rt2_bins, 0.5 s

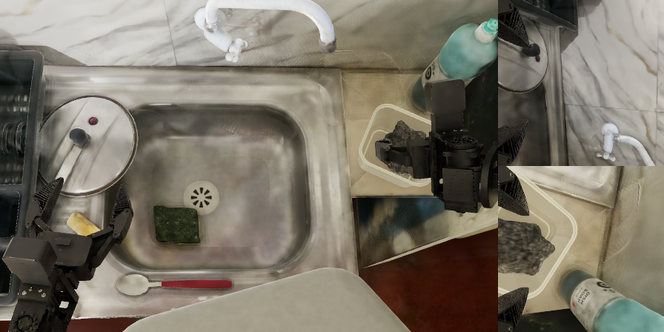R 465 -331 202, 57 -10 -82, 8 -98 18, 92. L 369 232 269, 94 -13 -30, -14 -99 0, 92. Camera 150 15 992, 31 -5 -95, -2 -100 4

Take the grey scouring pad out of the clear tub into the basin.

0 131 126 116 128 128 128 0 128 128 128 128 128 128 0
